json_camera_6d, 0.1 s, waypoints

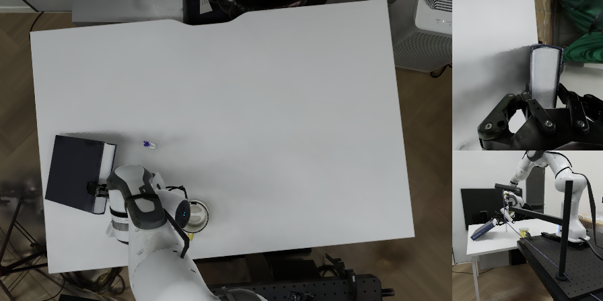R -371 106 1092, -80 -13 59, -58 -14 -80, 51. Camera 1237, 1 -4 -100
{"arm": {"position": [-0.371, 0.106, 1.092], "rotation": [-0.185, 0.982, -0.036, -0.577, -0.138, -0.805], "gripper": 0.051}}

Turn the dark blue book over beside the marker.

{"arm": {"position": [-0.358, 0.118, 1.142], "rotation": [-0.177, 0.983, -0.038, -0.585, -0.136, -0.799], "gripper": 0.077}}
